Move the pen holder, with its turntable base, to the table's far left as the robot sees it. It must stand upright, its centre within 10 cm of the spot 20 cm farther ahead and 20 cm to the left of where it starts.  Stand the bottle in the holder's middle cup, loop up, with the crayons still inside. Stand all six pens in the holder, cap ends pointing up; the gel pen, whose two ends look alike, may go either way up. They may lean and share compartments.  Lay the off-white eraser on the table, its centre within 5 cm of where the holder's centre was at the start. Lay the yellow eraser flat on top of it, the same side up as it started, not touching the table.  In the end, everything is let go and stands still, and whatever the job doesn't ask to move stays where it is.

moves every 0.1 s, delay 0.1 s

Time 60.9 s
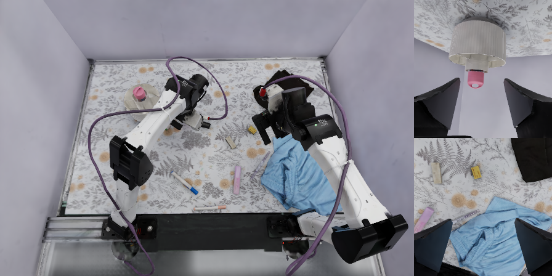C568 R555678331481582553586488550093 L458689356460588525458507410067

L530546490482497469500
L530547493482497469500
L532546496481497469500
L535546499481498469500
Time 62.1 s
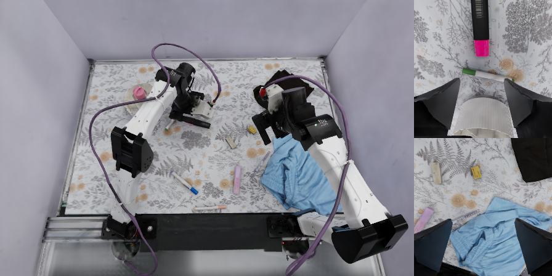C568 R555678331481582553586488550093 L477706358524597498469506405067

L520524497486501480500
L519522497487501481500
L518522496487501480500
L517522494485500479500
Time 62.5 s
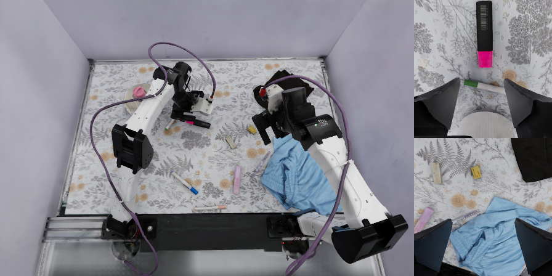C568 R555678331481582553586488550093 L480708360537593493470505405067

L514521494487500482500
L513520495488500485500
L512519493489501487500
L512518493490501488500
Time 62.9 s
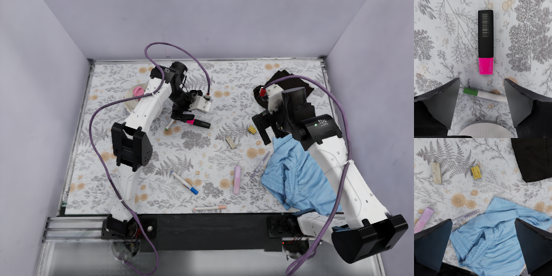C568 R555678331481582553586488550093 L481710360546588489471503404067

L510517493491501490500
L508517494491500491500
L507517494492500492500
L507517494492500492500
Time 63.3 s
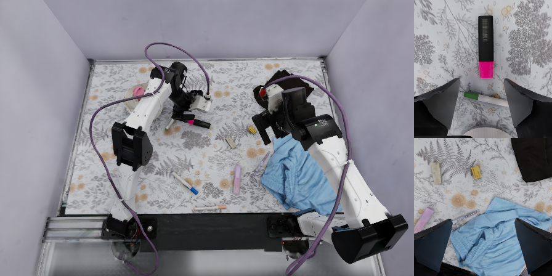C568 R555678331481582553586488550093 L483710360549586487470502405067

L506516494492500493500
L506513495494500494500
L506507495496501496500
L505501496498501497500
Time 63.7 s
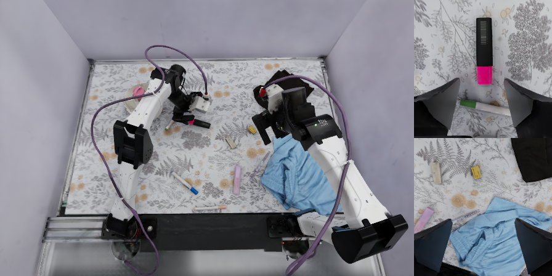C568 R555678331481582553586488550093 L483714359552583482471498404067

L503497498
L502497499
hold
hold
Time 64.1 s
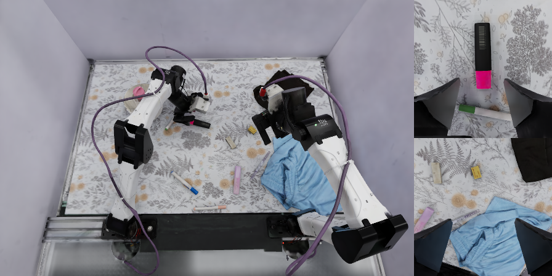C568 R555678331481582553586488550093 L484715358555582481470498405067

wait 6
L498499500
hold
hold
L498502500
L498505499500499501500
L497507499500498502500
L497510499
L498507502
L498504504504498500500
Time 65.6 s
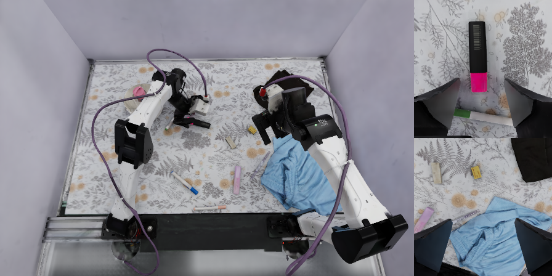C568 R555678331481582553586488550093 L483718356554582478470494405067

L499502505504498500500
L499501506504498500500
L500496508505499500500
L500499506504499500500
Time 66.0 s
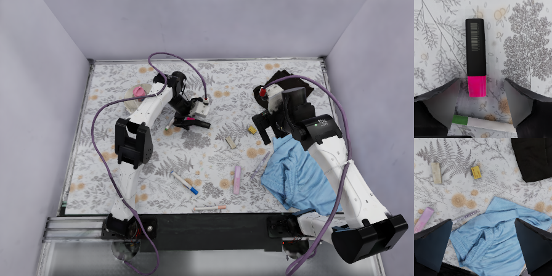C568 R555678331481582553586488550093 L483721356554582478470494405067

L499502504504499500500
L499503504503499501500
L499505504503499501500
L499507504
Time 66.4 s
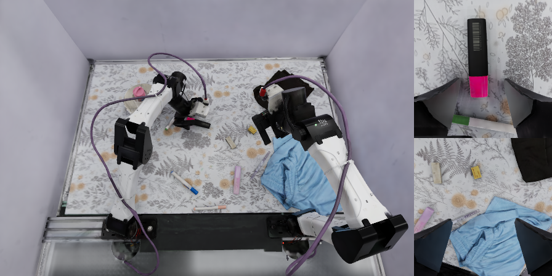C568 R555678331481582553586488550093 L483721356554582480470496405067

L498508504
L500500500500500500500
hold
hold
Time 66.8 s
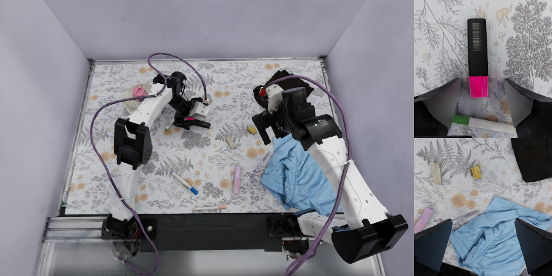C568 R555678331481582553586488550093 L483721356554582480470496405067

hold
L500500502501500500460
L500500502501500500460
L500500502501500500460
L500500501501500500471
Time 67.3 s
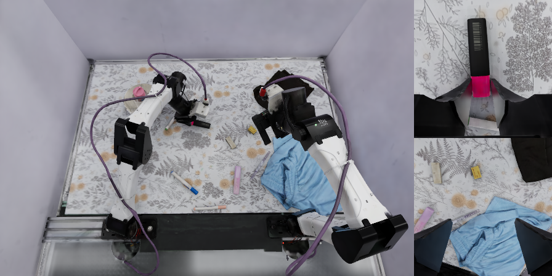C568 R555678331481582553586488550093 L483721356554582480470496405026

L501500501500500500475
L501500501501500500476
L500500502501500500476
L500500502500500500476
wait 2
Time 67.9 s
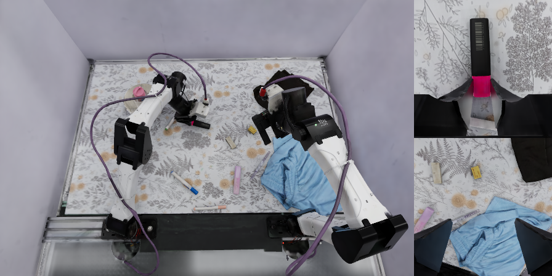C568 R555678331481582553586488550093 L484721357554582480470496405025

hold
L499503498
L499503498
L499502498
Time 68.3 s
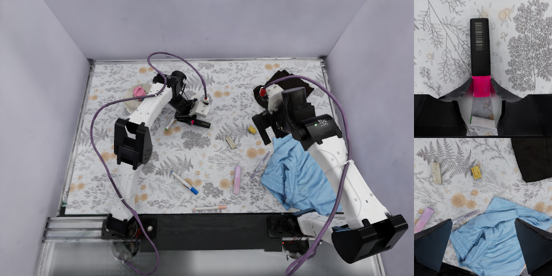C568 R555678331481582553586488550093 L484721357554582481470497405025

L500501498
L500501499
hold
hold
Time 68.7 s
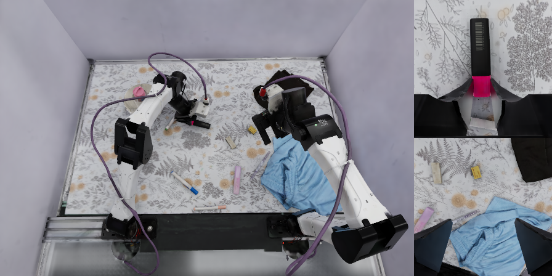C568 R555678331481582553586488550093 L484721357554582480470496405025

hold
L499491500501500501490
L498482500502500503490
L494474499505500509490
L489469497508500515490
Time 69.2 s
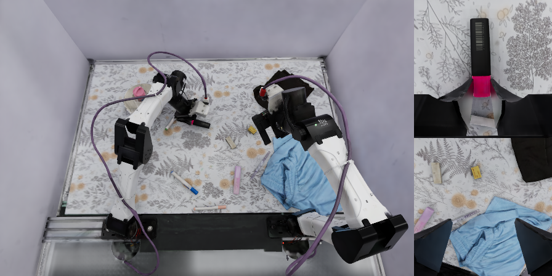C568 R555678331481582553586488550093 L483719358553583481470497405025

L482466494511500521490
L478457492514501524490
L472449494516501525490
L465449493516500526490
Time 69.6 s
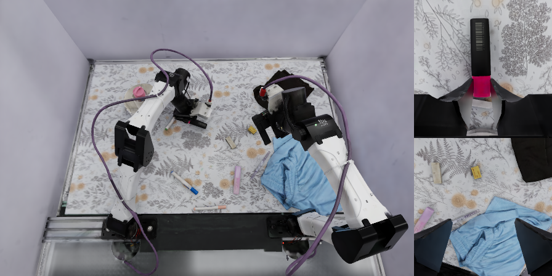C568 R555678331481582553586488550093 L480714356538591486468498405025

L458456492515499527490
L455461491514498528490
L454463491513499528490
L454460494514499528490
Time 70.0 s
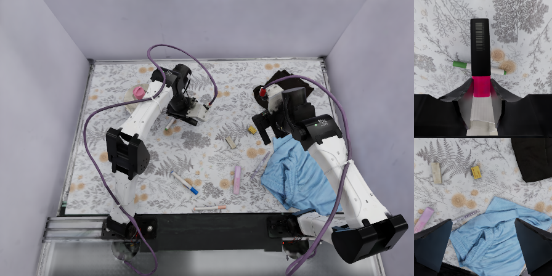C568 R555678331481582553586488550093 L471703355516599498466504406025

L455458496515499528490
L454457497515499528490
L456455498515500528490
L457454500515500528490
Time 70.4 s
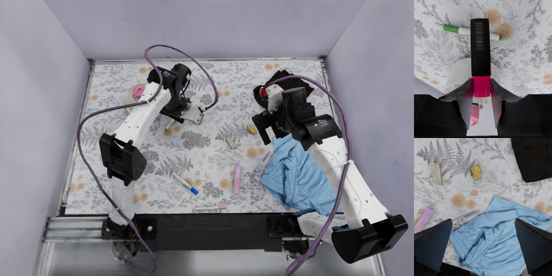C568 R555678331481582553586488550093 L460694355493599509465506407024

L459454502516501529490
L461454503516501529490
L464454504516502529490
L467453506516502529490
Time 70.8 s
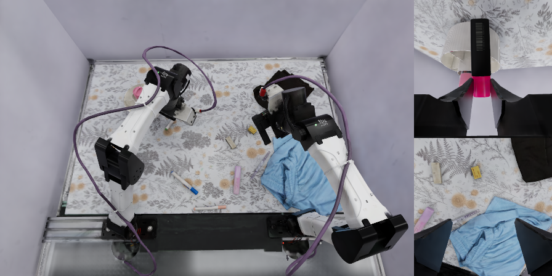C568 R555678331481582553586488550093 L451684356470593520462508408024

L470455507517501530490
L472455507517501530490
L476459507517501530490
L480459508519502530490
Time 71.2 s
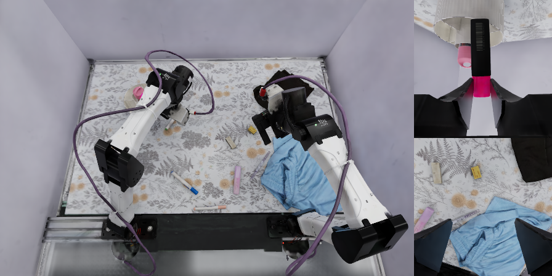C568 R555678331481582553586488550093 L444677358450581529458507409024

L485463507520502529490
L488467506520502528490
L492476505518501520490
L494483504515500514490
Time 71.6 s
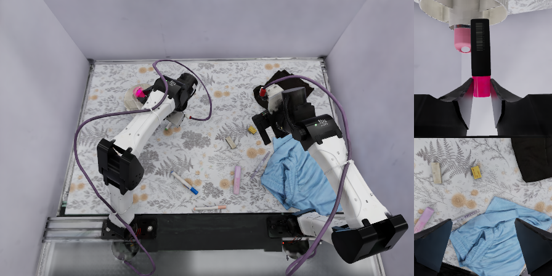C568 R555678331481582553586488550093 L441674360434565538454504411024

L495487502513500508490
L496488501512500506490
L497489499510500505490
L497486500510500504490
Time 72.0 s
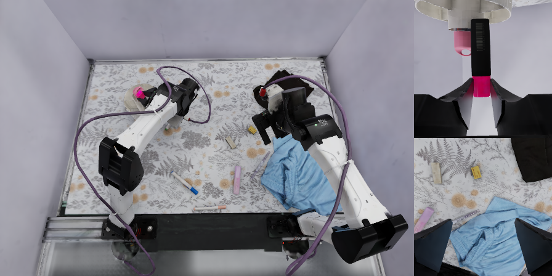C568 R555678331481582553586488550093 L440678360430559540453505412024

L497486499510500504490
L497488499509500504490
L497488498508500505490
L497485498509500504490
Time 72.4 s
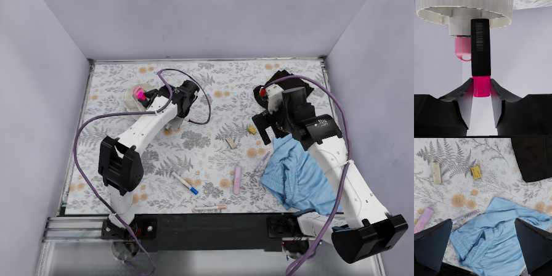C568 R555678331481582553586488550093 L440680361430559541453506412024

L497483498508500504490
L497482498508500504490
L497480498508500504490
L497480498508500504490
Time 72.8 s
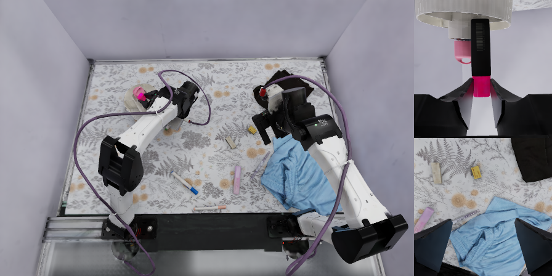C568 R555678331481582553586488550093 L440681361430559541453505412024

L497480498508500504490
L497481498507500504490
L498485499506500504490
L499492500503500503490
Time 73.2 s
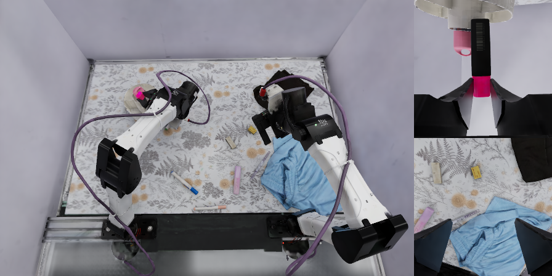C568 R555678331481582553586488550093 L439677360429555544453509412024

hold
L500503500
L500504500
L500505500
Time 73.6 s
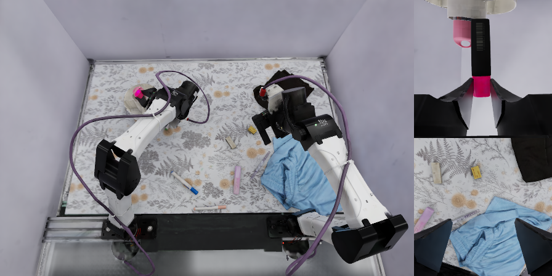C568 R555678331481582553586488550093 L439674360428552545453511412024

L500504500
L500504501
L501503501
L500503500
L500503500
L500503500
L500503500
L500503500
L501503500
L500503500
L501502500
L500502500
L504506501
L508511502499500501490
L509518503
L508524503
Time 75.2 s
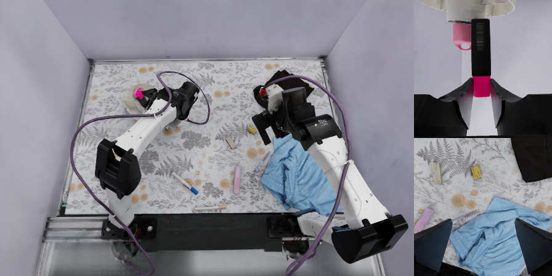C568 R555678331481582553586488550093 L440676360427552545452509413024

L505526502
L502528502
L501529504
L502529506503499499490
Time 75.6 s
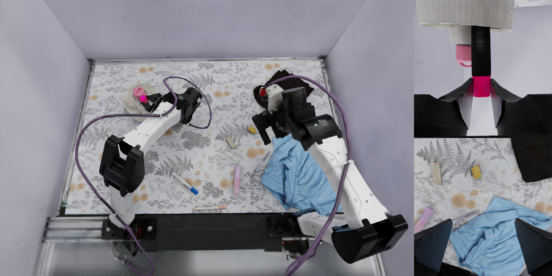C568 R555678331481582553586488550093 L441686360427552544452506413024

L502525507503499499490
L501519507503499499490
L500514506503499499490
L499511505503499499490
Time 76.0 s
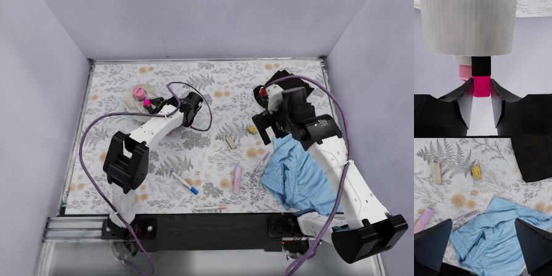C568 R555678331481582553586488550093 L441692361427552544452506413024

L498511504
L498511504
L498510503
L498509503
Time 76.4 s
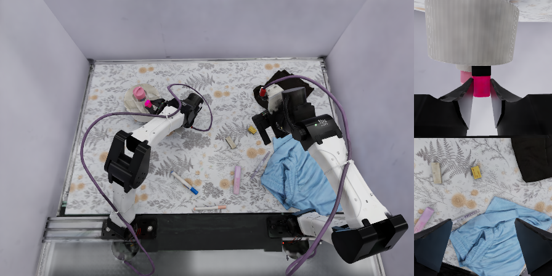C568 R555678331481582553586488550093 L442695362428552545452508413024

L498510503
L498507502
L498506502
L498503501
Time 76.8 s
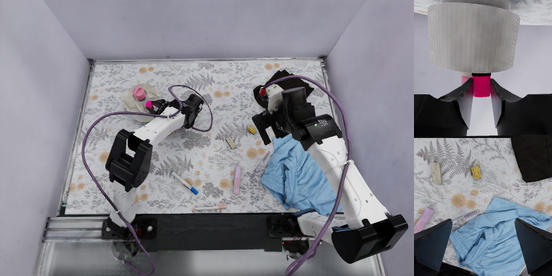C568 R555678331481582553586488550093 L442697363428552545452509413024

L497502501
L497502501
L497502501
L498501501
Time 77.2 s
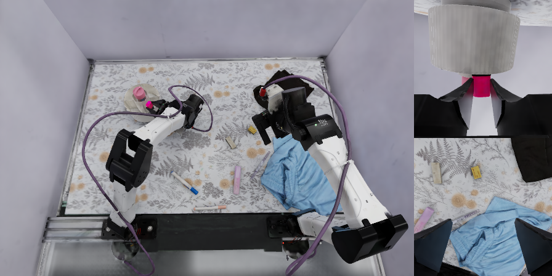C568 R555678331481582553586488550093 L442698363428552545452509413024

L498501500
L498501500
L498501500
L498501500
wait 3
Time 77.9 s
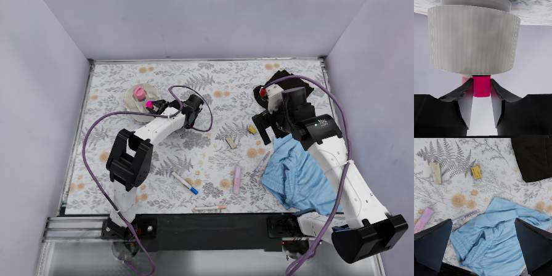C568 R555678331481582553586488550093 L442698363427552545452509413024

hold
hold
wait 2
L500501500499500500530
L500501500499500500530
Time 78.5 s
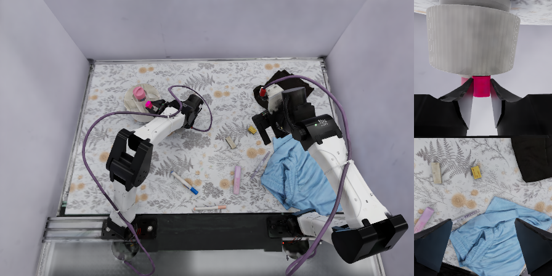C568 R555678331481582553586488550093 L442698363427551545452509413025

L500501500499500500529
hold
L501497500
L502497501
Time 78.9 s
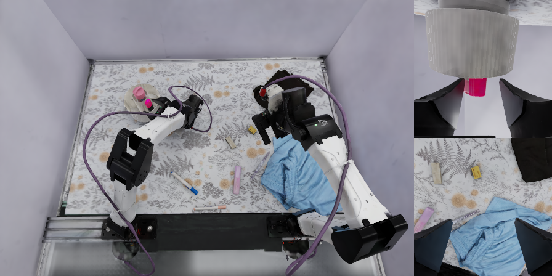C568 R555678331481582553586488550093 L441698363427551545452508413053

L502497501
L510488495
L519479489
L526477479498501495500
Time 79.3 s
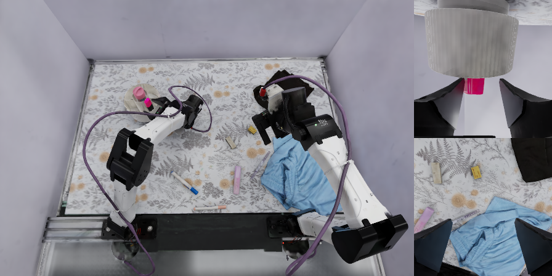C568 R555678331481582553586488550093 L441698362427552544453507412053

L531478472496502492500
L531489461491503488500
L527492455489503484500
L520489460491501483500
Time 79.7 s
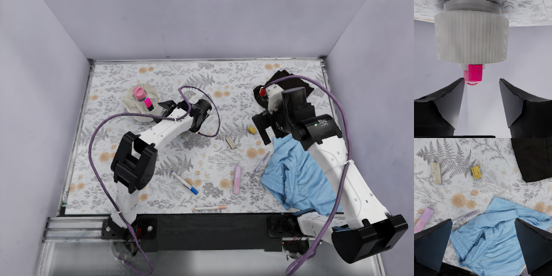C568 R555678331481582553586488550093 L450696356430558543450504413053

L518493457491501484500
L518501454490501485500
L521509449488502486500
L517506460491501489500
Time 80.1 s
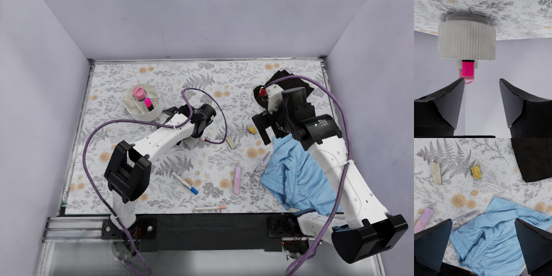C568 R555678331481582553586488550093 L456695346440570539449504414053

L517504460492501489500
L516504459492500488500
L518507451491501488500
L516503460493501490500
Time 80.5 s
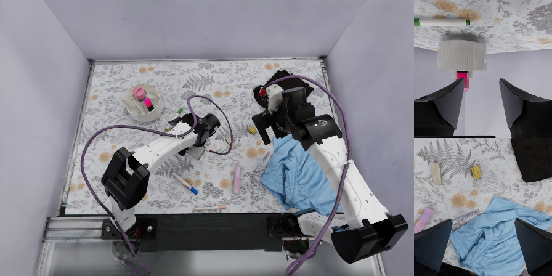C568 R555678331481582553586488550093 L461698336448578534447502415053

L516504460493501489500
L515505459492500489500
L518509452491500488500
L516504461493500490500
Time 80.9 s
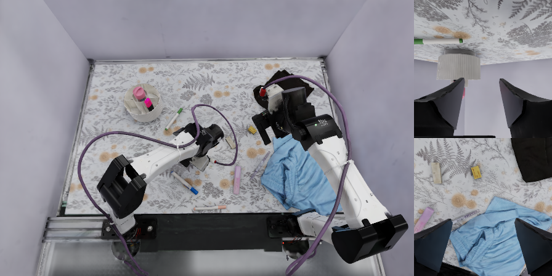C568 R555678331481582553586488550093 L466701324456585529445500416053

L517505460493500490500
L516507459492499489500
L518510452490500488500
L516506461492500490500
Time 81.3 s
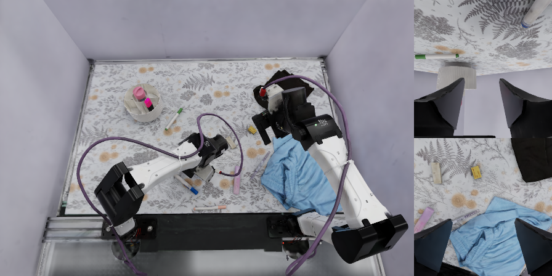C568 R555678331481582553586488550093 L471704314463590524444499417053

L518507461492500488500
L518509461492500487500
L520512454490500486500
L519508463492500487500
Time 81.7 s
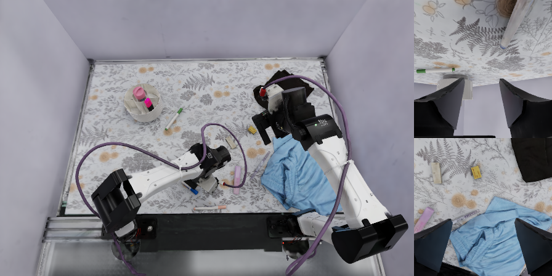C568 R555678331481582553586488550093 L475707305469593519442497419053

L520508465492500486500
L517510468491500486500
L516511467491500487500
L517509468491501487500
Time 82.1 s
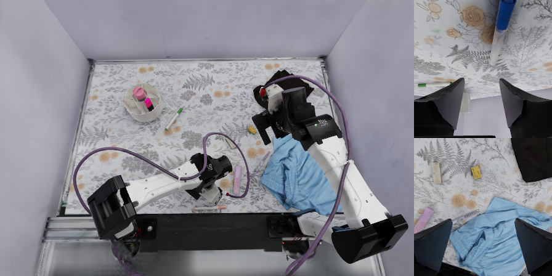C568 R555678331481582553586488550093 L479711296479597512440497420053

L515505476493500489500
L513505479493500489500
L512504481493500489500
L511505481493500490500
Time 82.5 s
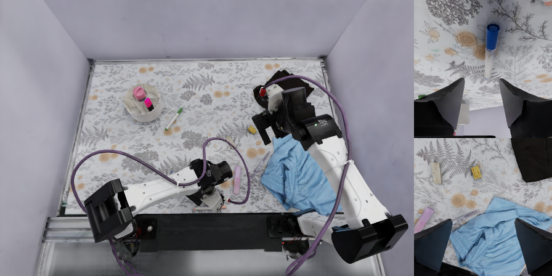C568 R555678331481582553586488550093 L482713292485599508439497421053

L511504482493501490500
L511503484494501491500
L509504485494501491500
L509505486494501491500
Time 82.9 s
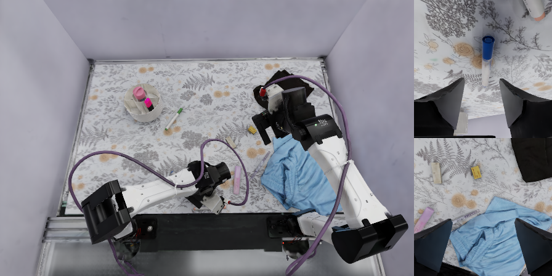C568 R555678331481582553586488550093 L483715289490599504439497421053

L508504487494502492500
L508502489495502493500
L508499491496502494500
L506498492497501495500
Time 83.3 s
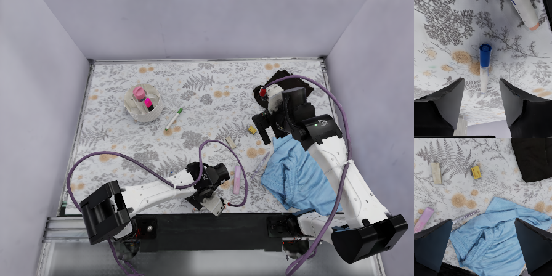C568 R555678331481582553586488550093 L484717288493600501439497421053

L505497492497501495500
L504497492497501495500
L504497493498501496500
L503498495
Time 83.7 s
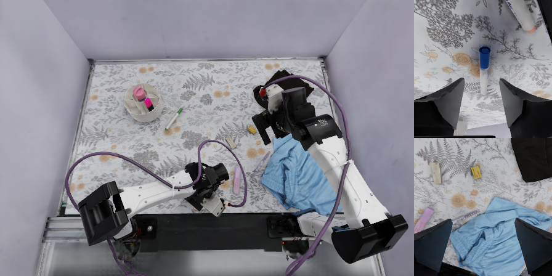C568 R555678331481582553586488550093 L484716286497600499439498421053

L502500497
L501502498
hold
hold
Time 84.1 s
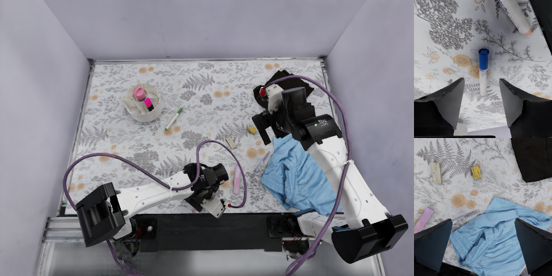C568 R555678331481582553586488550093 L485716286499600499438498421053

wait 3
L500503499
L501505497
L503506495500501501500
L503507495
L503506497
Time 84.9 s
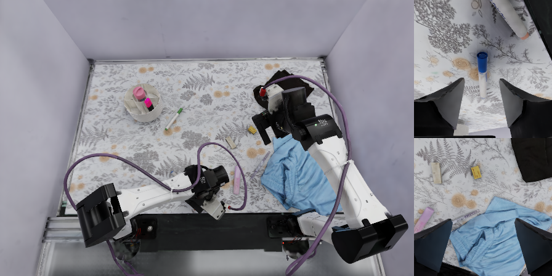C568 R555678331481582553586488550093 L486717284499600499437498423053

L500509498
L498511499
L498512499
L498512500
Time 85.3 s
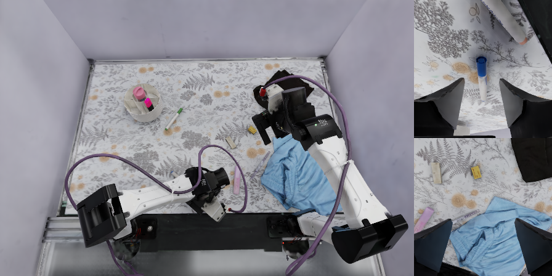C568 R555678331481582553586488550093 L486718284499600499436499423053

L500512501
L500511501
L500512501
L500512501
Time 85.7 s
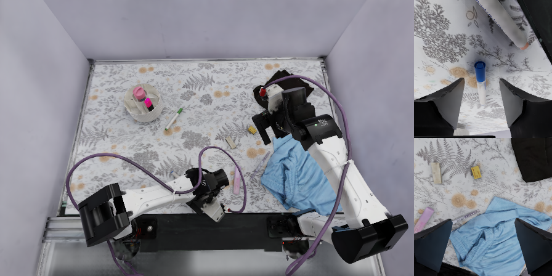C568 R555678331481582553586488550093 L486721284499600499436498423054

L500512500
L500511500
L500511500
L500509501
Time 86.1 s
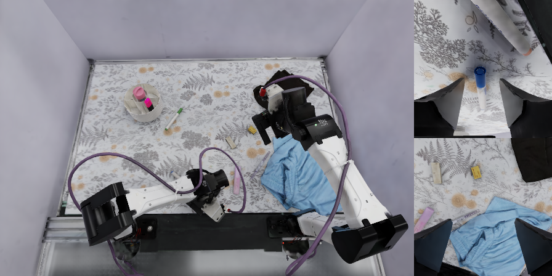C568 R555678331481582553586488550093 L486723283499600499436498423054

L499508501
L500500500500500500500
L500500500
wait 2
L501500500500500500460
